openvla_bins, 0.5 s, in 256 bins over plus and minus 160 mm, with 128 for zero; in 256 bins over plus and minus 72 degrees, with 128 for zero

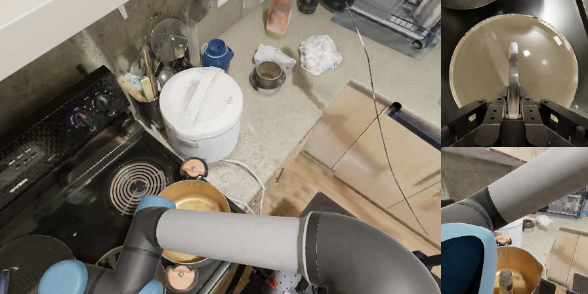R -264 364 715, 0 47 88, 39 81 -43, 12. Camera 874, 0 -47 -88

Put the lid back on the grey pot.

128 90 56 128 128 128 1
